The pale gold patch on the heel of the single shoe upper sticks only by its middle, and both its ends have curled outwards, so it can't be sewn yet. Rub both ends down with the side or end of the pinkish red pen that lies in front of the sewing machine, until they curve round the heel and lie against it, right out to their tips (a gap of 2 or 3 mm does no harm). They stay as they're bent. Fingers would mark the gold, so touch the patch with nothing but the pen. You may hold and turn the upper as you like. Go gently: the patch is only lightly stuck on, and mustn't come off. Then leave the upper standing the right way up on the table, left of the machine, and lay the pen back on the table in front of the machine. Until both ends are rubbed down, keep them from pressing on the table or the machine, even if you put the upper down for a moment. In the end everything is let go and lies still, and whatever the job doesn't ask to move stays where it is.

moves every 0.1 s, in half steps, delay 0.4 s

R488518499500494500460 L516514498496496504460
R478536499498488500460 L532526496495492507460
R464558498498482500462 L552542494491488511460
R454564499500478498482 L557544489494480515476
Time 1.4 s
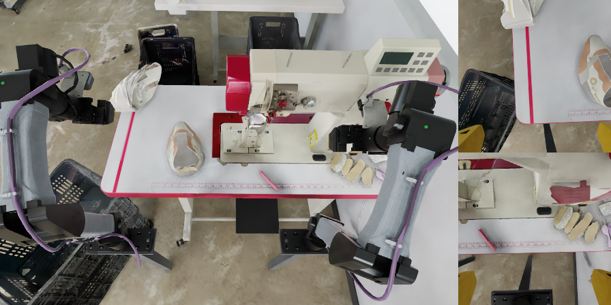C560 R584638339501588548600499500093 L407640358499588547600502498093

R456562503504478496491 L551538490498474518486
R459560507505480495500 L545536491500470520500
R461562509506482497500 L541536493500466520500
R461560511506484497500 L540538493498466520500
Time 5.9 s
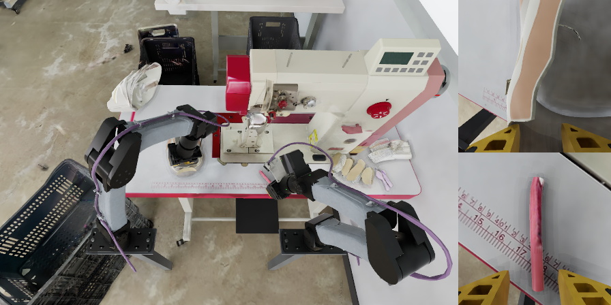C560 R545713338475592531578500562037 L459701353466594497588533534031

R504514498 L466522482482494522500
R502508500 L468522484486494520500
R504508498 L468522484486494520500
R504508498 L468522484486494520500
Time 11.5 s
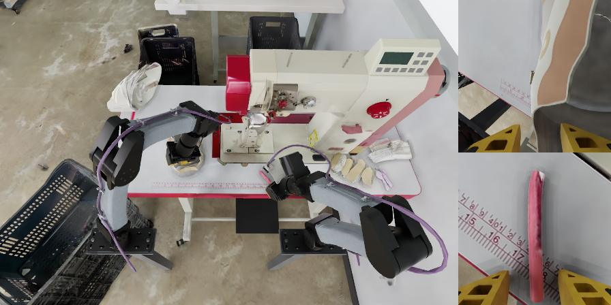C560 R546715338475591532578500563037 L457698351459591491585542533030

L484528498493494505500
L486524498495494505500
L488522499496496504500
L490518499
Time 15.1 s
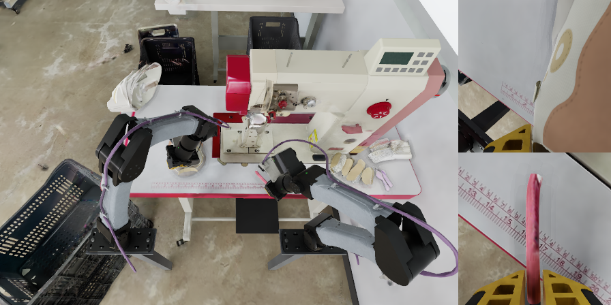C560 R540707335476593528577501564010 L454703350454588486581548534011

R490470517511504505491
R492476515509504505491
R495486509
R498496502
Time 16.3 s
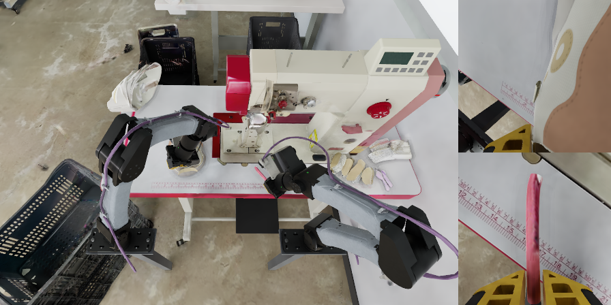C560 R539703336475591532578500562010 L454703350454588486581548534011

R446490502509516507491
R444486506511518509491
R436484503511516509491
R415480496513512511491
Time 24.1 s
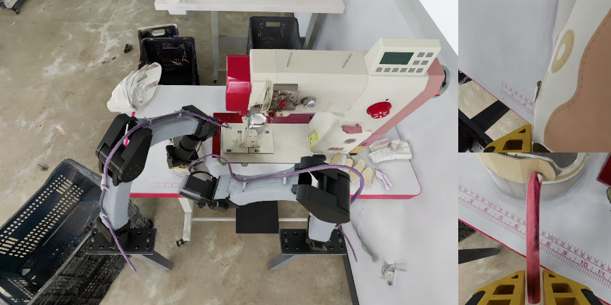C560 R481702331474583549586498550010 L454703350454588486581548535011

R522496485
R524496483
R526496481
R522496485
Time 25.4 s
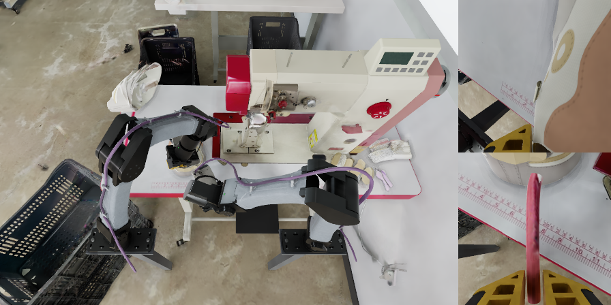C560 R486702328473583548586498551010 L454703350454588486581548535011

R504502500
hold
hold
hold
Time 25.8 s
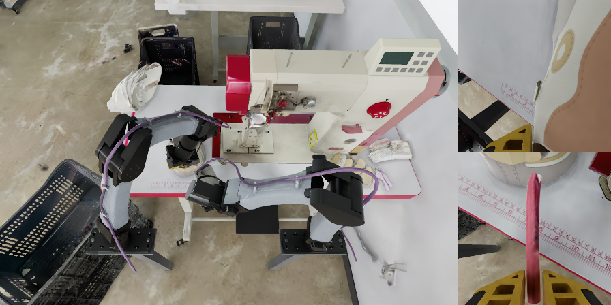C560 R486702328473583548586499551010 L454703350454588486581548535011

R501502506
R499502512
R498502516
R495502523
R491502525
R487500524
R482500516
R478498515500494502491
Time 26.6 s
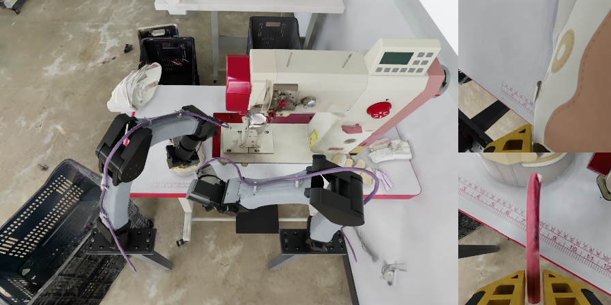C560 R487702329474583549587498550010 L454703350454588486581548535011

R474498515500494502491
R472498517498494504491
R470498520498496504491
R472500515
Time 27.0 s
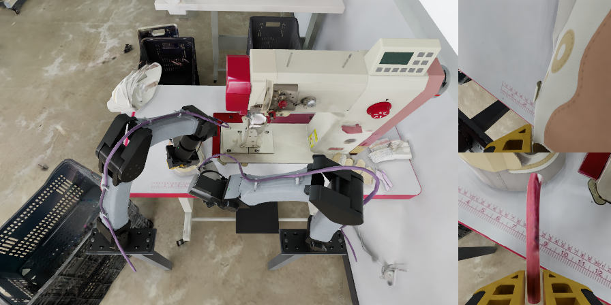C560 R488702332475583549587497549010 L454703350454588486581548535011

R471500511
R475502507
R475504507
R477504507
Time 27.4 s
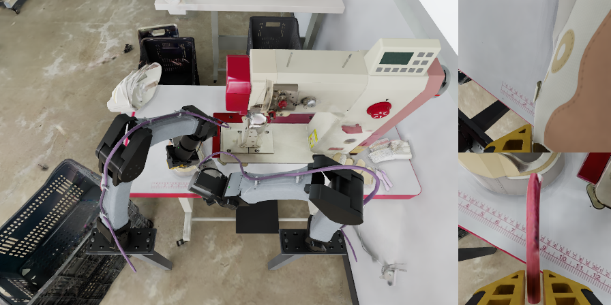C560 R488701333474583549587498549010 L454703350454588486581548535011

R477504507
R481504506
R488502503
R492500503
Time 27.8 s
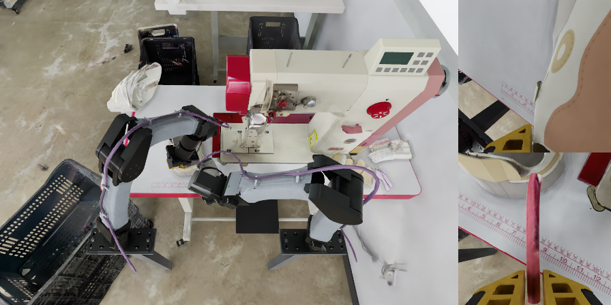C560 R487701333474583549587498550010 L454703350454588486581548535011

R494498501
R494498501
R494498501
R494498501
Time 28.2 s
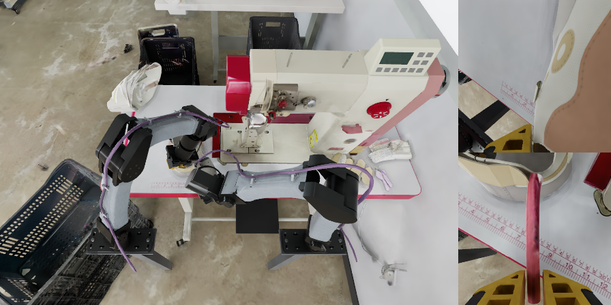C560 R485702334473583548586498551010 L454703350454588486581548535011

R496498500
R496498500
R496498500
R496498500
R496498500
R496498500
R500498498
R503500494
R509500489
R514500484
R519502474
R526502467
R517496460
R511488458
R508484465
R513482476502506498491
R512478484504508498491
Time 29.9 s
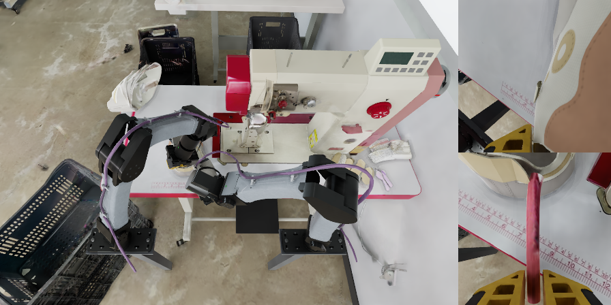C560 R485703332472584547585499552010 L454703350454588486581548535011

R513478486504508498491
R513480486504508498491
R513480488504508496491
R517484490505508493491
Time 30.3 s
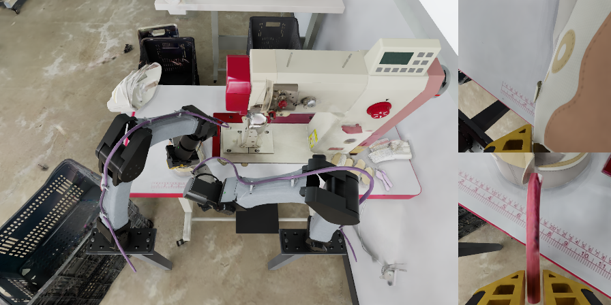C560 R483702328470584546584501554010 L454703350454588486581548535011

R523490493505508491491
R530498497505510489491
R536502498505510489491
R536502500505510489491
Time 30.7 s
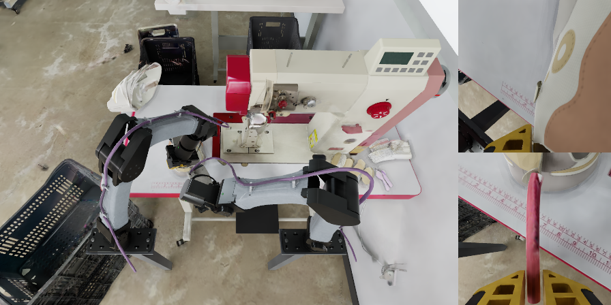C560 R480699326467583545584503555010 L454703350454588486581548535011

R536504500505510489491
R532504500505508489491
R528502501503506492491
R522502499501504494491
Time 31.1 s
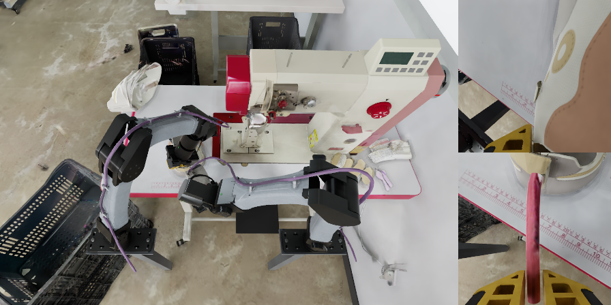C560 R479698325467583546584503554010 L454703350454588486581548535011

R516500498
R510500499
R506502497
R504504498
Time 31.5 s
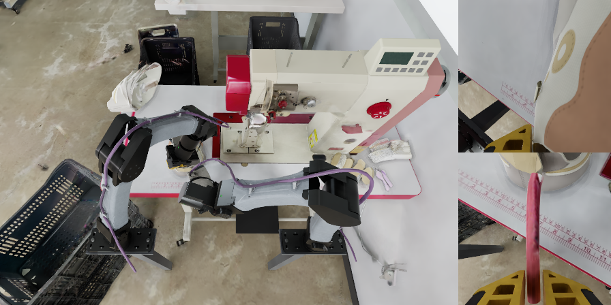C560 R482699326472583549586499551010 L454703350454588486581548535011

R502506498
hold
hold
R496500498
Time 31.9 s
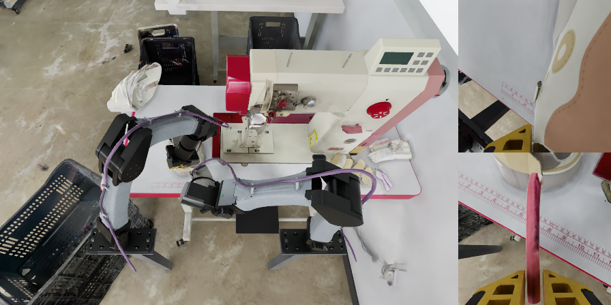C560 R484698326473583549586498550010 L454703350454588486581548535011

R496500498
R496500498
R496500498
R496500498
hold
R496500498
R486508504
R477516509498502502491
R478518519
R481520528
R486512532
R492506535
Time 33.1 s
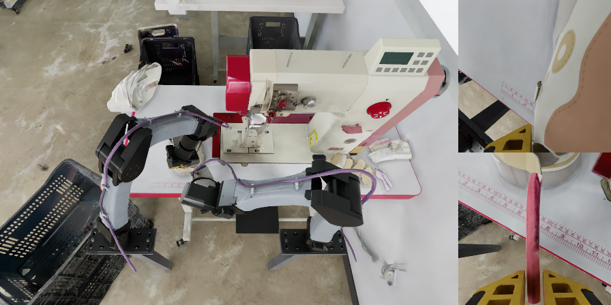C560 R484699326473583549586498551010 L454703350454588486581548535011

R493506529
R495506523
R494508519
R494508517
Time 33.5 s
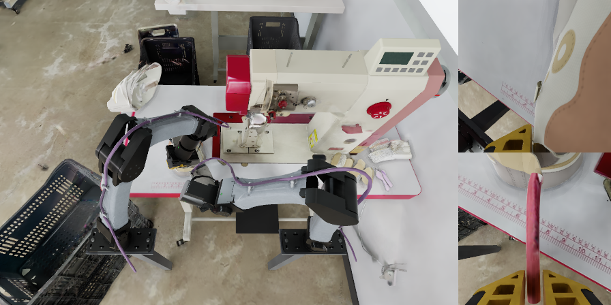C560 R483700328474583548587499550010 L454703350454588486581548535011

R497508508
R500510502
R504510496
R507512489
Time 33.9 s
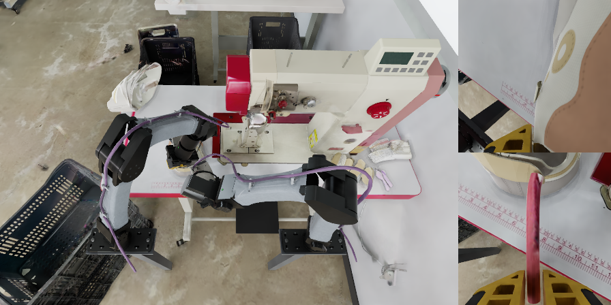C560 R483700331473583548587499550010 L454703350454588486581548535010

R507508487
R501502490
R501498490
R503496492503502506491
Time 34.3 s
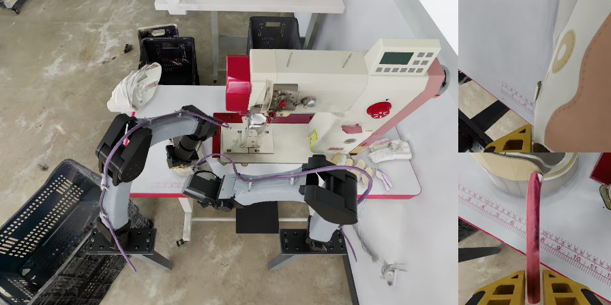C560 R485702330474584548587498550010 L454703350454588486581548535010

R503496492503502506491
R500494496503504506491
R496492502503504506491
R496492504503504506491
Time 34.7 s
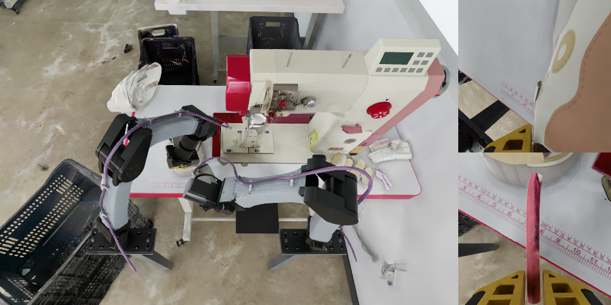C560 R486703328474584547586497551010 L454703350454588486581548535010

R496492504502504504491
R496492504502504504491
R496494504502504504491
R496494504
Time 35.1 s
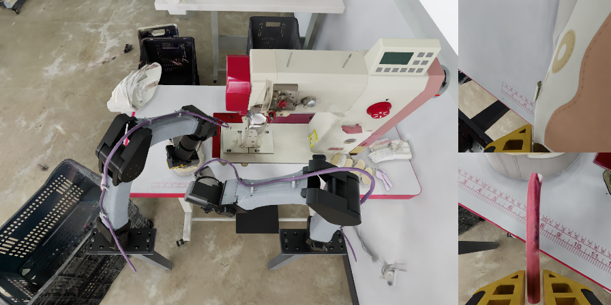C560 R486703327474584547586498552010 L454703350454588486581548535010

R496494504
R498496502
hold
hold
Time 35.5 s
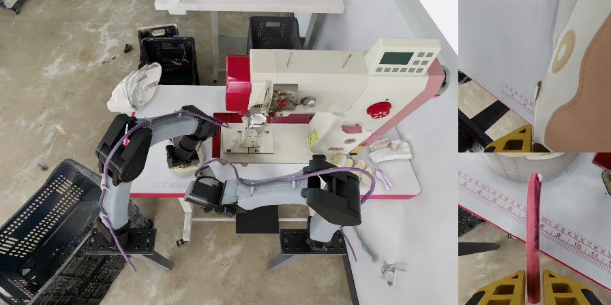C560 R486703327474584548586498550010 L454703350454588486581548535010

hold
hold
R496498504
R493498509
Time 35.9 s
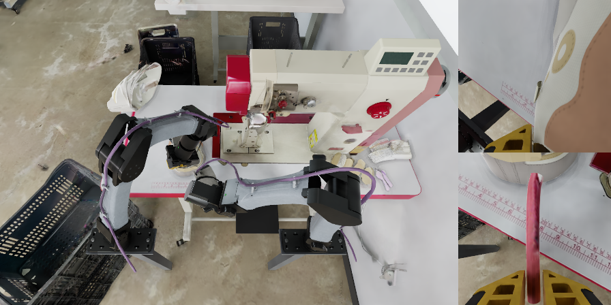C560 R486702328473583548587499550010 L454703350454588486581548535010

R490498515
R486496522
R485496524
R483496528
R486502522
R486506520
R486508518
R486510520
R486510520
R487514514
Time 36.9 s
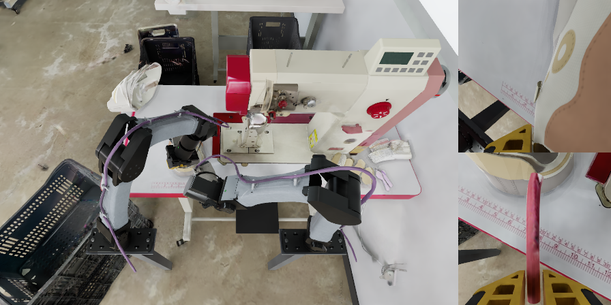C560 R485700331473582550587500549010 L454703350454588486581548535010

R487514510
R489514507
R489514507
R489514507
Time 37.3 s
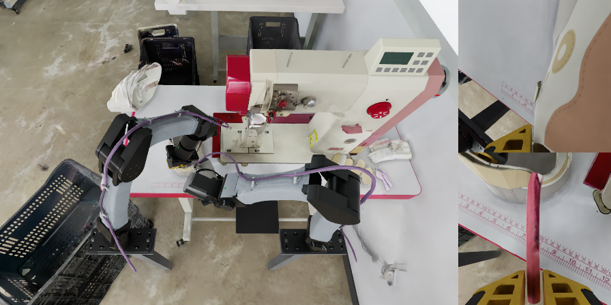C560 R485699332473582550587499549010 L454703350454588486581548535010

R489514507
R491514505
R491512505
R493504505
R492494503
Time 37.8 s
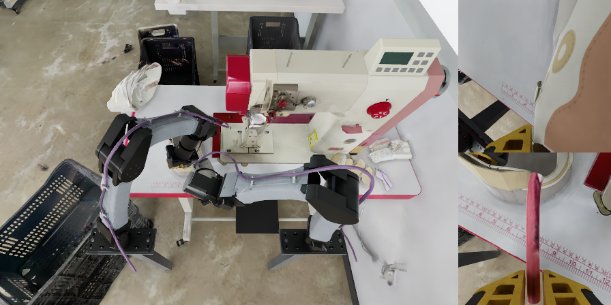C560 R484700333473582550587498549010 L454703350454588486581548535010

R492492501
R492492501
R492492501
R492492501
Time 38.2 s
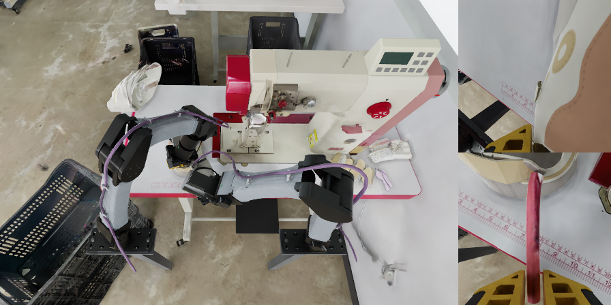C560 R484702333475584547586498550010 L454703350454588486581548535010

R492492501
R494492501
R494492501
R494494501
R498494498
R502494496
R507496489
R512496484
R517496474
R524498465
R522494463
R526496467502504496491
R535506474501506488491
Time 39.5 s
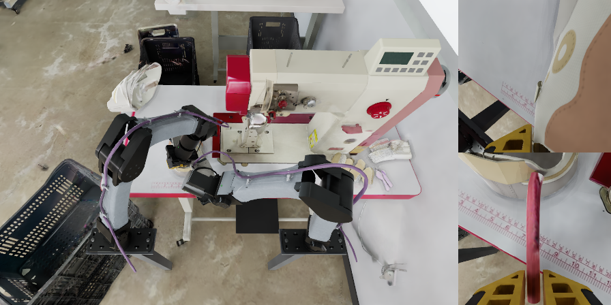C560 R483702332474584547587499550010 L454703351454588486581548535010

R529504474500506486491
R521498475500506484491
R526500481500506484491
R537512488498506480491
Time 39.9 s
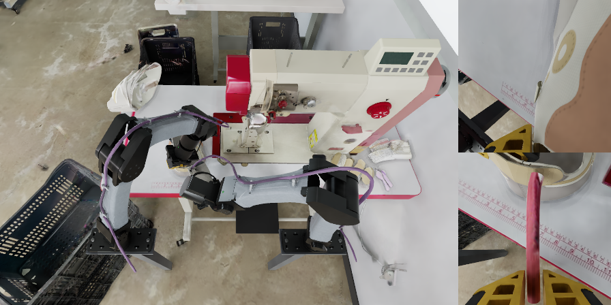C560 R480699328467581548586504552010 L454703351454588486581548535010

R551530492497506474491
R554532494497506474491
R552530494499504476491
R550530494499504476491
